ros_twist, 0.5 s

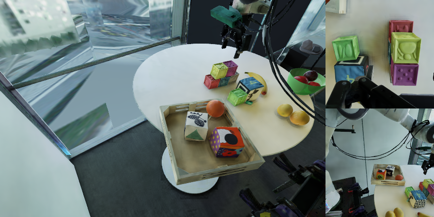R 697 -168 186, 1 -2 -100, 97 -26 2, 87. Camera 323 445 518, 57 -39 -72, -56 -83 0

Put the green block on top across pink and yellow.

twist: {linear: {x: 0.000, y: 0.001, z: -0.001}, angular: {x: 0.00, y: 0.01, z: 0.00}}
gripper: {position: 0.087}
